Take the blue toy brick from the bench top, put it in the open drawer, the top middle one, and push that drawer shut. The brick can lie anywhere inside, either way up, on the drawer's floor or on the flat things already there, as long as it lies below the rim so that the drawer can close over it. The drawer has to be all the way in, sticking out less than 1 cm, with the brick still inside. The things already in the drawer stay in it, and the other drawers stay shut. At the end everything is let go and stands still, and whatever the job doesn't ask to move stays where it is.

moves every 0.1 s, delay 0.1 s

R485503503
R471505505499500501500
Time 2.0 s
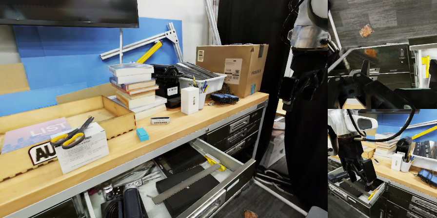C522 R597549357515598513411519459088e609456233

R458507508
R450508512499501502500
R448508515499502503500
R448507516499503503500
R449507517499503503500
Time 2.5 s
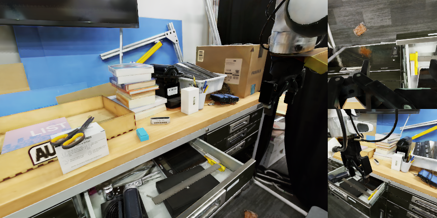C522 R582552357514598512411517457088e607454239

R448507517499503503500
R448507517498502503500
R447507517498502502500
R447507517498503502500
R447508518499503503500
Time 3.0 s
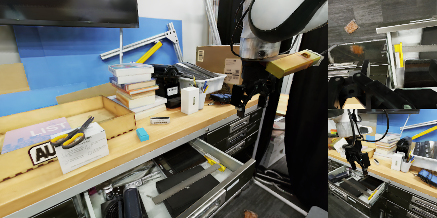C522 R565555361512599510411515457088e603451250

R446508517499503503500
R447508517499503503500
R446508517498502503500
R446508517498502503500
R445508517498503503500
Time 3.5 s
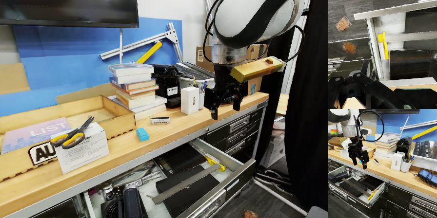C522 R547558364510599508410512457088e596450261

R445508517499503503500
R445508516499503503500
R445508516499503503500
R445508516498503503500
R444508516498502504500
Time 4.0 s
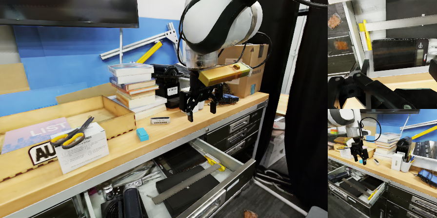C522 R529561368508600506410510458088e588451273

R444508516498502504500
R444508515498503503500
R444508515498503503500
R444508514498503503500
R445508514497503503500
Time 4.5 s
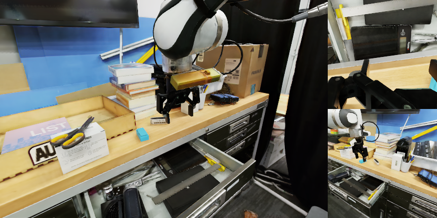C522 R511565372505600505410506458088e580455283

R446508513497503502500
R446507513497503502500
R449506511497503502500
R461504509497503501500
R467503508497503501500
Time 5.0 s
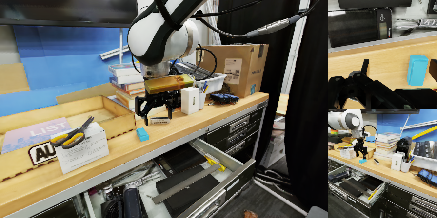C522 R493568376502600504409503458088e571460292

R471502507497503501500
R473500506497502501500
R476500504497502500500
R479499503497502500500
R482499502497503500500
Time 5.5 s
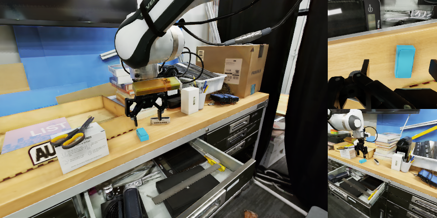C522 R484570378501600503409502458088e566465297

R484499502497503500500
R485499501497503500500
R486499501498502501500
R486498500498502501500
R489498499498502500500
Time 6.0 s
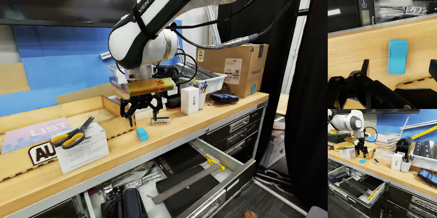C522 R480571379500600502409501458088e563467300

R492497499498502500500
R494497499498503500500
R496496499498503500500
R496496498498502500500
R497496498498502500500
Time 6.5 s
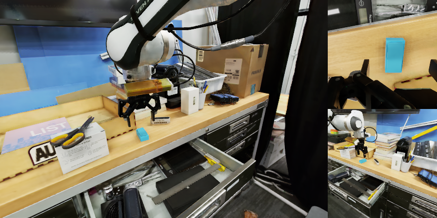C522 R478571379500600502409501459088e562468300

R497497498
R497498499
hold
hold
hold
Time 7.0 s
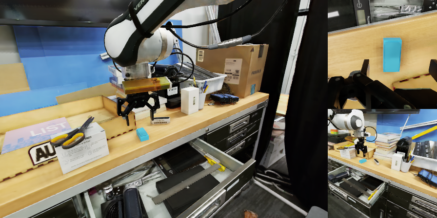C522 R477570379500600500408500460088e562468301

hold
hold
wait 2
R501510501500500500476
R502517502500500500476
R502523503500500500479
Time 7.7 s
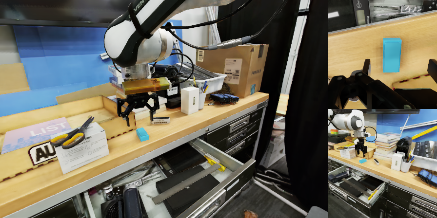C522 R477571379500600500408500460080e561469301

R502524505501500501488
R501521506
R502517507
R503514507
R504512507
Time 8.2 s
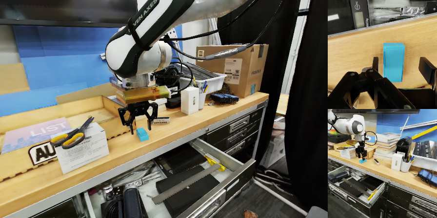C522 R477578379501600498408500460064e560471303

R504512506
R504512506
R504511505502499501500
R504508505
R504505505503499501500
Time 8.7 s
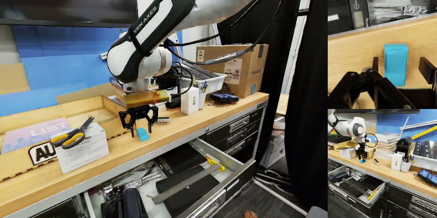C522 R477582379501600497408500460064e559473304

R504503506503499501500
R504502506503499501500
R504502506503499501500
R504502504
R504502502
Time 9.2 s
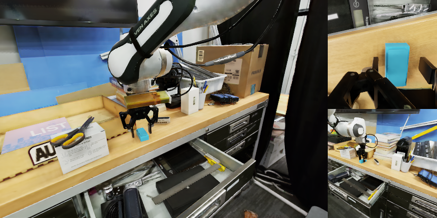C522 R477582380500600499408500461064e559473304

R504500501
R503498500
R503497500
R502497499
R502497499
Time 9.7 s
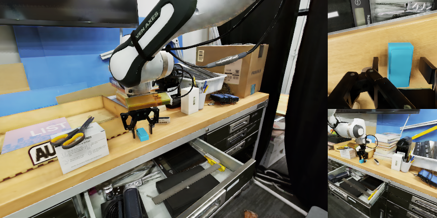C522 R478583381500600500408500460064e559473304

R501498499
hold
hold
hold
hold
R500501500500500500460
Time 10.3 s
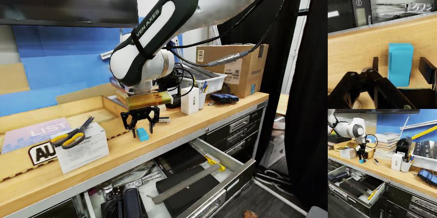C522 R478582380500600500409500460064e560472304

R500501500500500500460
R499501500500500500460
R499500500500500500460
R499500501500500500460
R499500501500500500466
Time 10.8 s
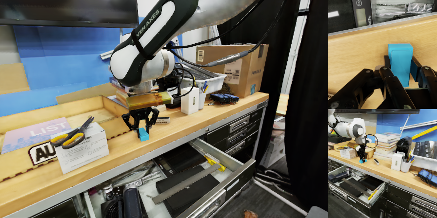C522 R478582380500600500409500460033e560472304

R499500501500500500468
R499500501500500500468
R499500501500500500468
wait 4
R508480501500497500490
R517460501500495500490
R532461501499494500490
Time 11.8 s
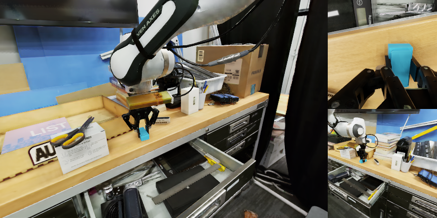C522 R479580382500600501409500457032e561470303

R545469497499494500490
R553483492498495500490
R543495488497497500490
R541499486497497500490
R540500487497496501490
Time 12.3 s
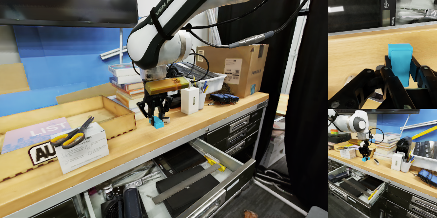C522 R493572384502600502412502452032e568465299

R544500489498496502490
R536499491498497503490
R538498491499497503490
R539498491499497503490
R544498491499496503490
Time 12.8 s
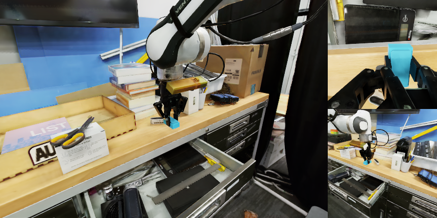C522 R508573384503600501415503447032e574461296

R535498491499497503490
R534506492499497503490
R533514493499498503490
R535521494499497503490
R526517494499498503490
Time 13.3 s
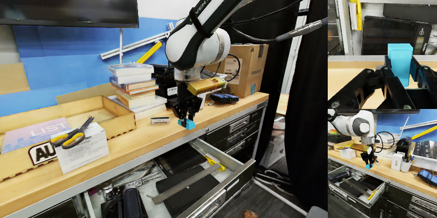C522 R523575384503600501418502443032e579458292

R516524495499500503490
R507531495500501503490
R503541497500501503490
R501536498
R500540501
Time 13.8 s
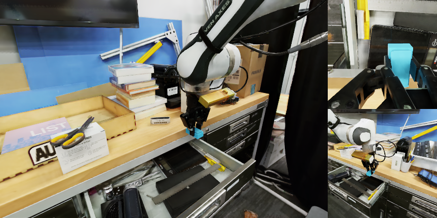C522 R529585384502600501419502441032e579459294

R499542503
R498545504
R499539503
R499536504
R499530504
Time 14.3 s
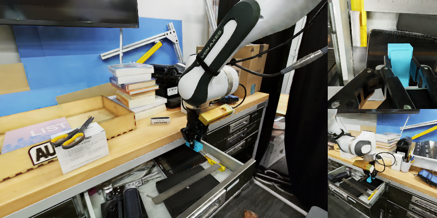C522 R529600384501600500419501441032e576463301

R499526505
R499523505
R499520505
R499517506
R499514506
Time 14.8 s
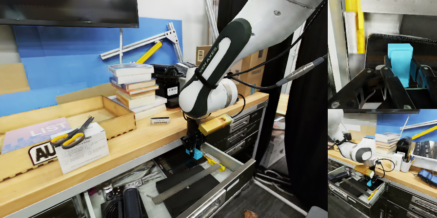C522 R529608383500600500419500442032e574467306

R498513507
R498512507
R498513507
R499511507
R499508506
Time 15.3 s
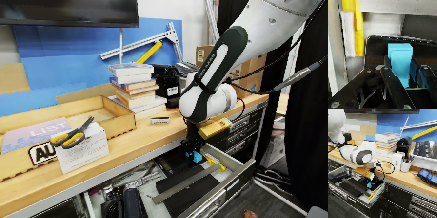C522 R529612384500600500419500442032e573468308

R499505506
R499504506
R499503506
R499503505
R499503505
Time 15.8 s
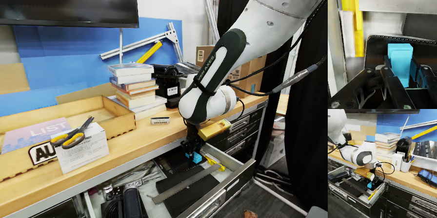C522 R529613384500600500419500442032e573469309

R499503503
R499502502
hold
hold
hold
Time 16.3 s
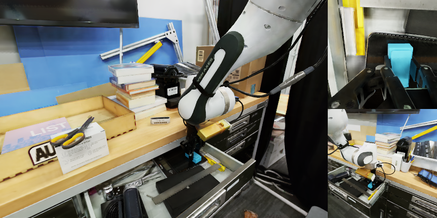C522 R529614385500600500419500442032e572470310

hold
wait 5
R501499499500500500522
R501499499500500500522
R501499499500500500522
R501499499500500500522
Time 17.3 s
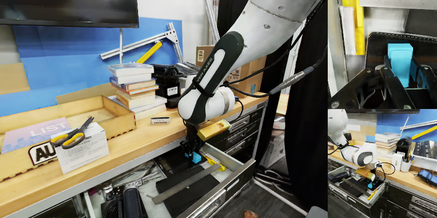C522 R529614386500600500419500442036e572470310

R501499499500500500513
R500499499500500500505
hold
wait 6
R504477495
R507454490
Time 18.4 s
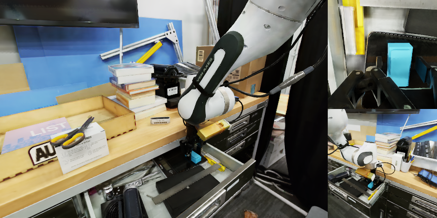C522 R529613386500600501419500442054e573469309

R515451478
R523455466
R529465457498500500500
R533479451
R534488450498500501500
